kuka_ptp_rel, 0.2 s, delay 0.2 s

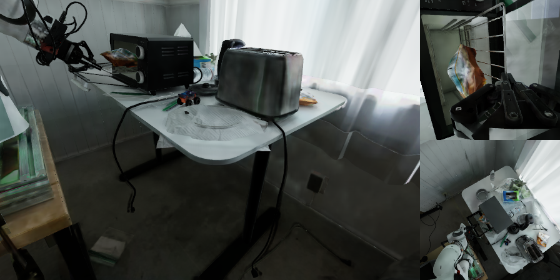R joints 4 6 57 -159 -105 125 70, 312 288 93, 82 -4 -56, -56 2 -83, 5. Camera 114 -646 243, 57 67 -48, 77 -63 3

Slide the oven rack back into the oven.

PTP_REL {A1 -1.52, A2 2.02, A3 -2.25, A4 2.30, A5 -3.21, A6 0.37, A7 -1.56}
GRIP(0.2)
